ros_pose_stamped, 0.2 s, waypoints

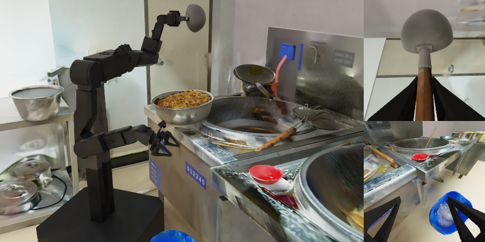R 445 -217 109, 93 3 -37, 3 -100 -2, 99. L 82 784 605, -9 100 -3, 0 -3 -100, 29. Camera 1003 -1597 789, -33 88 -34, 94 35 0
right_pose: {position: {x: 0.4452, y: -0.2170, z: 0.1092}, orientation: {x: -0.826, y: -0.005, z: -0.563, w: 0.017}}
right_gripper: {position: 0.0990}
left_pose: {position: {x: 0.0825, y: 0.7842, z: 0.6048}, orientation: {x: -0.716, y: -0.030, z: 0.033, w: 0.697}}
left_gripper: {position: 0.0288}

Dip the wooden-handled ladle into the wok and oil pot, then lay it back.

right_pose: {position: {x: 0.4452, y: -0.2170, z: 0.1093}, orientation: {x: -0.826, y: -0.005, z: -0.563, w: 0.017}}
left_pose: {position: {x: 0.1337, y: 0.7533, z: 0.6035}, orientation: {x: -0.711, y: 0.042, z: -0.048, w: 0.700}}
left_gripper: {position: 0.0000}
